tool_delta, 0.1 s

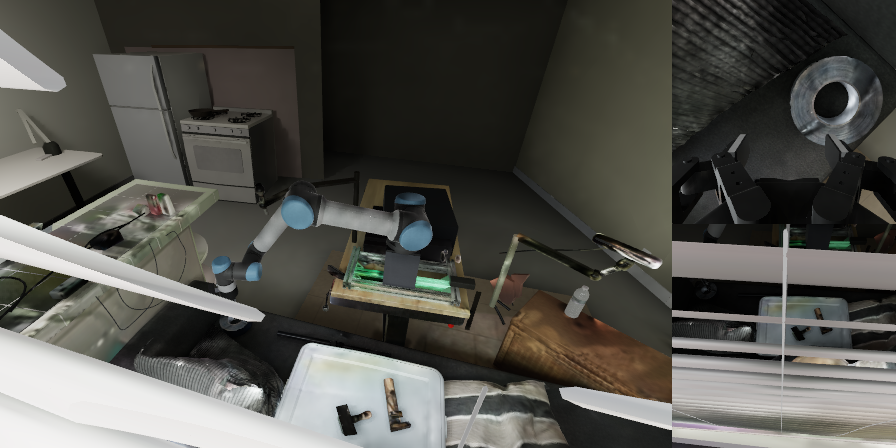R -466 1116 1033, 1 100 5, -37 -4 93, 68. Camera 990, 0 53 85, 100 0 0

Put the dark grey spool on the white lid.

R514527593500500500501
